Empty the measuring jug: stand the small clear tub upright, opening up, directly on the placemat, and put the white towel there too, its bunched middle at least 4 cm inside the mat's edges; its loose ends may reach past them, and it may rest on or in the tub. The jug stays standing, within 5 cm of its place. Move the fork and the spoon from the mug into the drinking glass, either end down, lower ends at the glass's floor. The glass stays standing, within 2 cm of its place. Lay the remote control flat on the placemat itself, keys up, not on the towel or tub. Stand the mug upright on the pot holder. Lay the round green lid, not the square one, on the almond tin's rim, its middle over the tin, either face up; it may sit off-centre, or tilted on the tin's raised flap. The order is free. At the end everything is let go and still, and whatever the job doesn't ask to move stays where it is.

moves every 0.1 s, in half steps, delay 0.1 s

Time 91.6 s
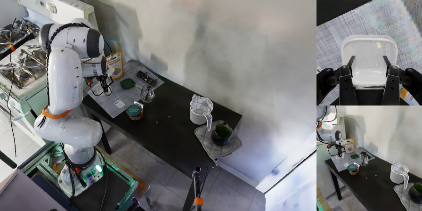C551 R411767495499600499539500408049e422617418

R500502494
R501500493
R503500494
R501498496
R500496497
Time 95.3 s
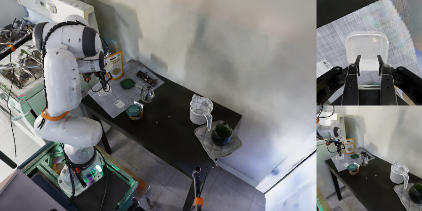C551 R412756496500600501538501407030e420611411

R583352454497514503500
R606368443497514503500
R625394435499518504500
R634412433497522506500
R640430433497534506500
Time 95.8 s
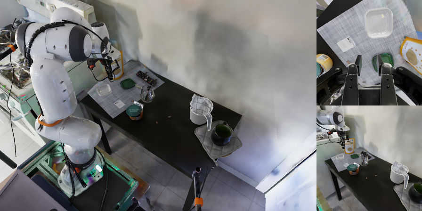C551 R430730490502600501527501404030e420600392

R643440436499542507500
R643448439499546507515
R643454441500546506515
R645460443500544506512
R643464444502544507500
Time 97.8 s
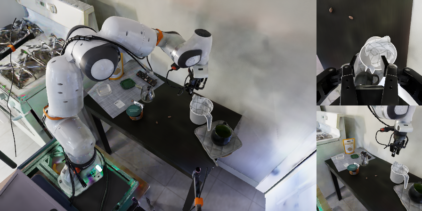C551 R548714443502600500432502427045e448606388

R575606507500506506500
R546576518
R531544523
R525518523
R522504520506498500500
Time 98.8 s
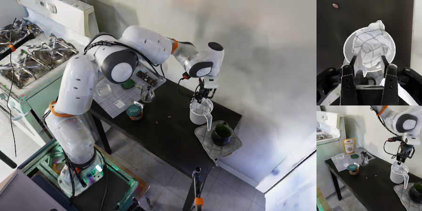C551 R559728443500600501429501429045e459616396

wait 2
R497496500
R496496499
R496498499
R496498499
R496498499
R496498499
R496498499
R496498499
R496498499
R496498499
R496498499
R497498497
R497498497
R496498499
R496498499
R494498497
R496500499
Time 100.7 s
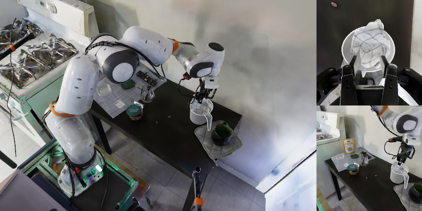C551 R560729443500600501429501429045e460617396

R496500499
hold
hold
hold
hold
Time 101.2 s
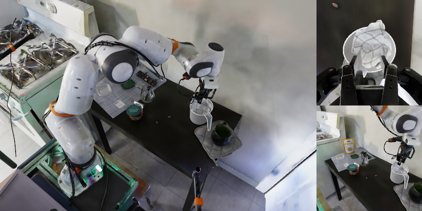C551 R559729443500600500429500429045e460617396

hold
R500524500
R500550500
R501580501
R509602505
R513602507
R516594509
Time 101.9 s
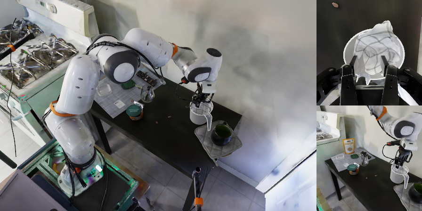C551 R557737442498600500429499430045e461619397

R516576512
R518562513
R518556513506496497500
R518554513506496497500
R517542511
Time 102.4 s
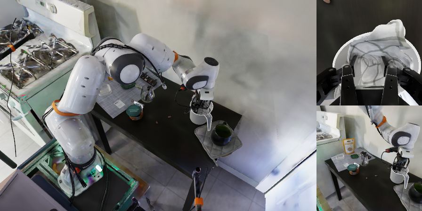C551 R557749442498600499428498430045e464623400

R517536511
R516534509
R516534509
R516532509
R516532509
R515532508501498499460
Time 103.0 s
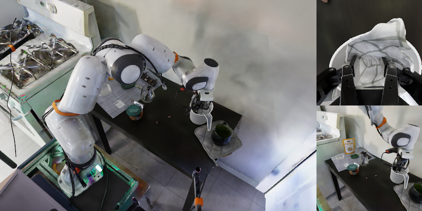C551 R557750442499600500429499430045e464624401

R515530508501498499460
R515530508501498499460
R512530508501498499469
R507526507500498500478
R506524503500498500488
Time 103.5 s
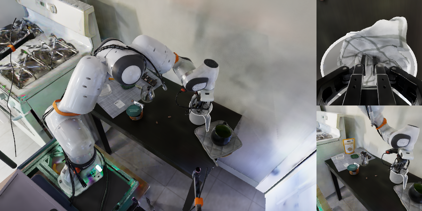C551 R559750443500600501429501430007e465625401

R503526500
R503528500
R503528500
R503526500
R503526500
R503526500
R503526500
R503526500
R503504500
R503482500
R503438500
R503394500
R501350499
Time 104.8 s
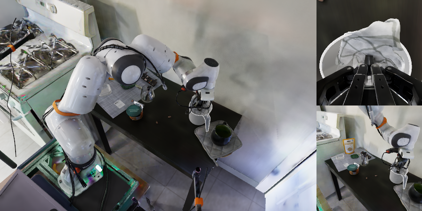C551 R559746444500600502429501430000e463622399

R501320493
R500322489
R498336487
R498376487494500500500
R500410489493502499500
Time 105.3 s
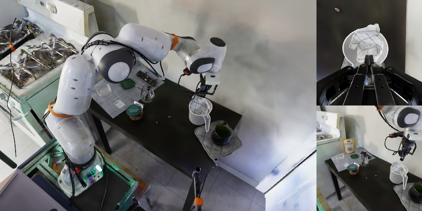C551 R559719444499600504430503429000e457614394

R502450489490502499500
R505476488490502499500
R507488490490504499500
R508492488491504498500
R509492490491504498500
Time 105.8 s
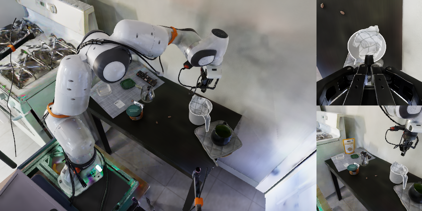C551 R558711444499600505431502428000e455612392

R509492490491504498500
R507492493493504499500
R506494497
R506498500
R506502500
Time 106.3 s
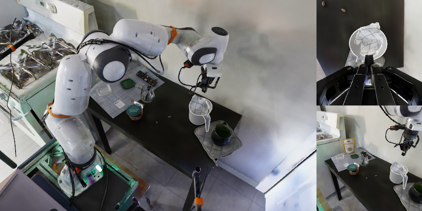C551 R559709443500600501429501429000e455612392

R504504501
R503506500
hold
hold
hold
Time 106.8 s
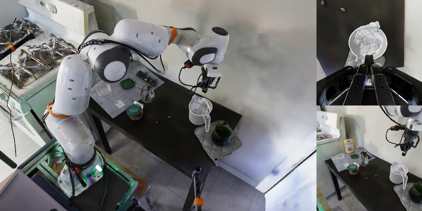C551 R559710443500600500429500430000e455612393

hold
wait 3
R496504504500484500540
R493510507500470500540
R489518512500448500540
R485524516501434499532
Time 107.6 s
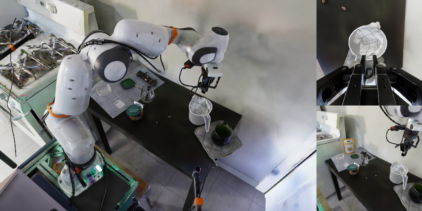C551 R559710443500600500434500425018e456612393

R484530518503424500522
R484532518503418500513
R486532515504416498500
R488532513504416498500
R489530512504416498500
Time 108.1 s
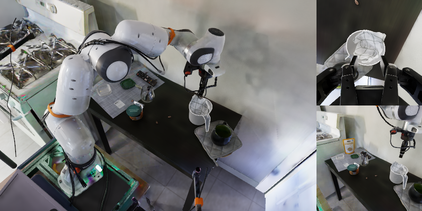C551 R556714446498600499474499403045e456613394

R488528510504416498500
R489526512506414497500
R489526512506414497500
R488532513506418497500
R485536516506420497500
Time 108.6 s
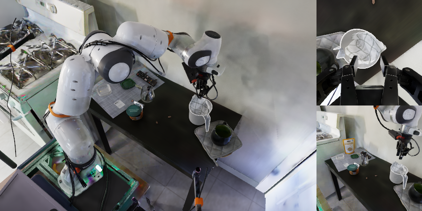C551 R554719448498600499524500403045e457614393

R484546518503432497500
R484554518503444497500
R488542513503462497500
R493528507506476497500
R500512503506486497500
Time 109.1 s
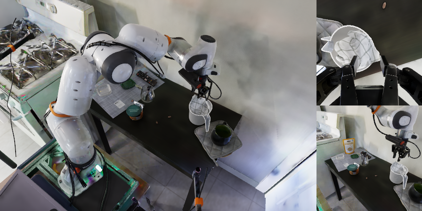C551 R552726451498600498555500417045e458615394

R501504501506490497500
R501500501506492497500
R499500504506492497500
R496500502504494498500
R494500497
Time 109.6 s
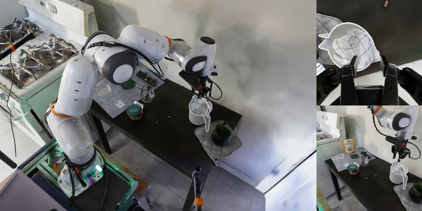C551 R552727452499600500559501419045e459615394

R494498497
R494494497
R496494499
R497494497
hold
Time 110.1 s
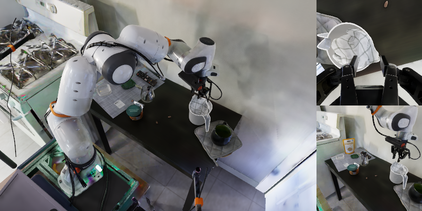C551 R552727452499600501560501420045e458614393

hold
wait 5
R503522500
R504542501
R506554503
R507558504
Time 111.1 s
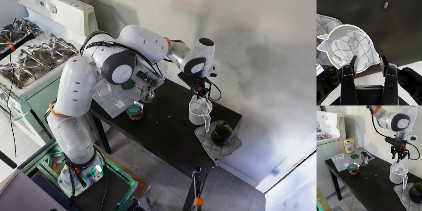C551 R551729451499600500560501420045e458614393

R509554505
R507548507
R507534507
R507520507
R507512507
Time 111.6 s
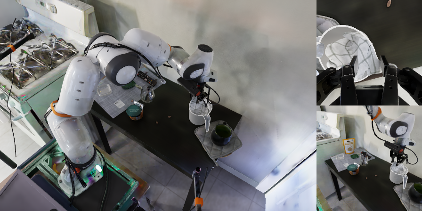C551 R551737451499600500560501420045e461617395

R507508507
R507506507500502497460
R507506507500502497460
R506508505500502500460
R503508506500502500469
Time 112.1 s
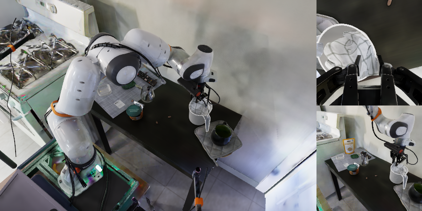C551 R552737451499600500560501420026e461617395

R503504506500502500479
R503502506500502500489
R503498506
R503498506
R502498504
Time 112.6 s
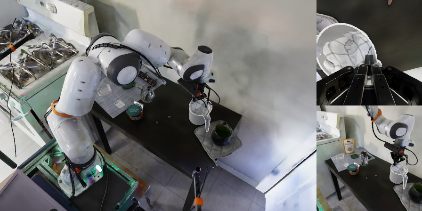C551 R552738451499600500560501420000e461618395

hold
hold
hold
R497500497
R497498497
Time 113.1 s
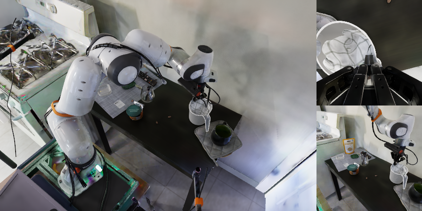C551 R552738452500600500559501419000e461618395

R497474497
R497448497
R500404492
R501368484
R503338476
R504324469
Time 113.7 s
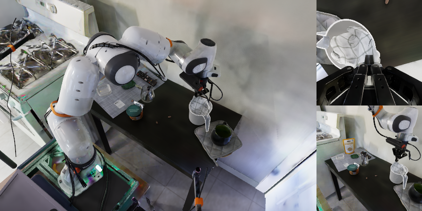C551 R554727452499600500559501419000e459616394

R503334467
R503350467
R504386471
R505416474497494500500
R502454480497492500500
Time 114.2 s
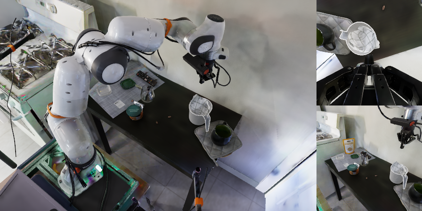C551 R555698449499600501557501418000e453609389

R502478483497492500500
R501492484497492500500
R501496484497492500500
R501496484497492500500
R501496484499492499500
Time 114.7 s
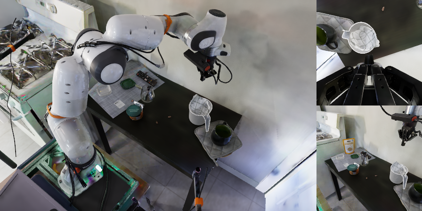C551 R556694448499600501557501418000e453609388

R501496487
R500496492
R497496494
R494496497
R493498499
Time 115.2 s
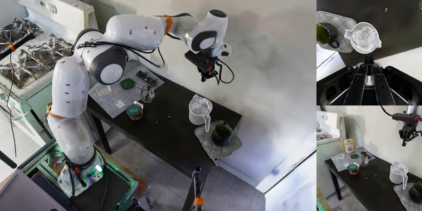C551 R556694447500600500559500420000e453608388

R493500499
R494502500
R494504500
hold
hold
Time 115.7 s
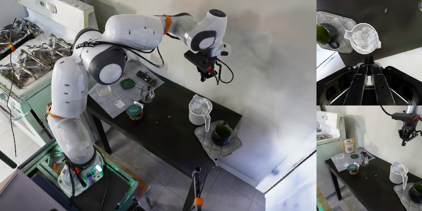C551 R555693446499600500560500420000e452608387

hold
R504500501
R504500501
R504500504
R504500504
R503500503
hold
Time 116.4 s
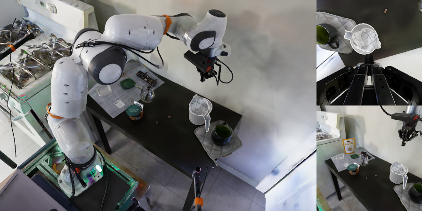C551 R555693446500600500560500420000e452608387

hold
hold
hold
R499526507499506501532
R498550514499512501532
R496592529499520501528
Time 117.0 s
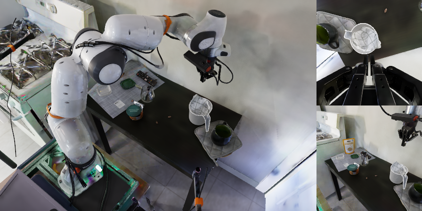C551 R555694446500600500559500419008e452608387

R496628540500528500519
R495648547500532500510
R492654550499534501500
R495632541500528503500
R497608533501522501500
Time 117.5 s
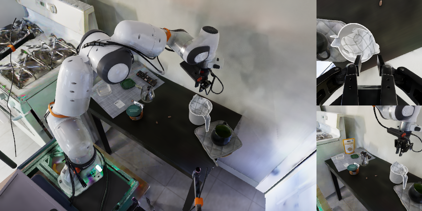C551 R554717452500600499546500411032e456612392

R501586523501516501500
R502574515503510503500
R502566513503508503500
R503564511503506503500
R507548501503506503500
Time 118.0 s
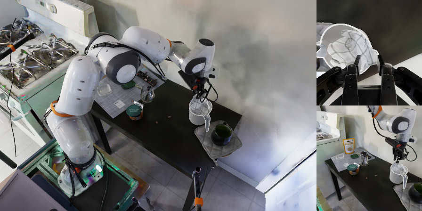C551 R553733454500600499541499409032e460618396

R511532491503506503500
R513522480501506501500
R516522471
R514522464
R512522460
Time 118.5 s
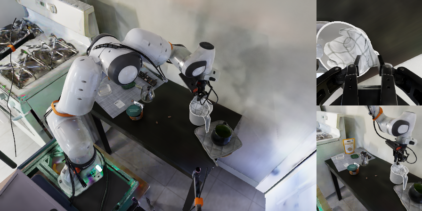C551 R555735453501600500540500408032e462619396

R507522466
R503524470
R500534473
R498542476
R498552476
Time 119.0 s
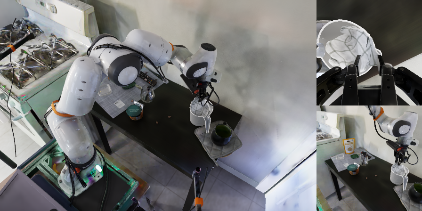C551 R557735452501600501538500408032e462619396

R498560476
R498560476497498506500
R498558476497498506500
R496558475497498506468
R497558473497498506468
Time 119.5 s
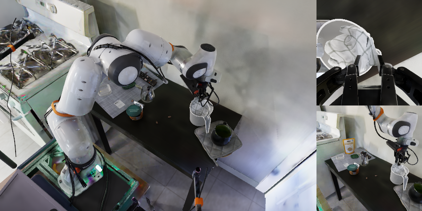C551 R557735452502600502538501408031e462619396

R497558470496498507472
R500560465495500506482
R500560462493500507491
R500560462493500507500
R500560462493500507500
